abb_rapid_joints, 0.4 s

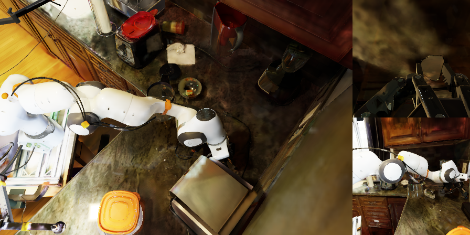R joints -5 67 -9 -47 -11 140 40, 882 -190 381, 38 -31 -87, 64 77 1, 33. Camera 635 -477 1446, 1 45 -90, 100 -2 0
MoveAbsJ [-5.3,67.2,-9.1,-46.9,-11.2,140.3,39.6], vmax, fine, tool0;
g_MoveTo 32.6;

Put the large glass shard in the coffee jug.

MoveAbsJ [2.4,44.3,-10.8,-75.7,-14.5,141.9,40.7], vmax, fine, tool0;
g_MoveTo 0.1;
